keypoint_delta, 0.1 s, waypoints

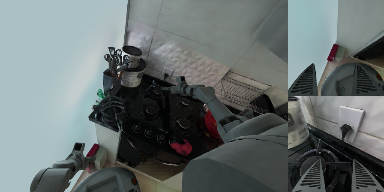R 339 609 755, -27 64 72, 94 0 35, 92. L -186 844 236, -2 90 43, 100 0 5, 119. Base. Head -26 48. Camera 662, 16 70 70, 98 -22 0

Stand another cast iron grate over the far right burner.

R498484500497501498505501501 L500500500500501500500501500 B500500501 E500499
